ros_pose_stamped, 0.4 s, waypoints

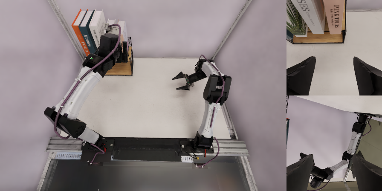R 383 -191 130, -14 85 -50, -92 -30 -26, 69. L 416 171 348, 90 1 -44, 0 -100 -3, 69. Camera -122 16 845, 50 2 -87, 2 -100 -1
right_pose: {position: {x: 0.3826, y: -0.1913, z: 0.1299}, orientation: {x: -0.737, y: 0.456, z: 0.327, w: 0.376}}
right_gripper: {position: 0.0691}
left_pose: {position: {x: 0.4156, y: 0.1712, z: 0.3480}, orientation: {x: -0.848, y: 0.007, z: -0.530, w: 0.010}}
left_gripper: {position: 0.0692}

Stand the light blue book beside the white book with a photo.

right_pose: {position: {x: 0.3826, y: -0.1913, z: 0.1299}, orientation: {x: -0.737, y: 0.456, z: 0.327, w: 0.375}}
right_gripper: {position: 0.0701}
left_pose: {position: {x: 0.4167, y: 0.1695, z: 0.3449}, orientation: {x: -0.850, y: 0.006, z: -0.527, w: 0.011}}
left_gripper: {position: 0.0703}
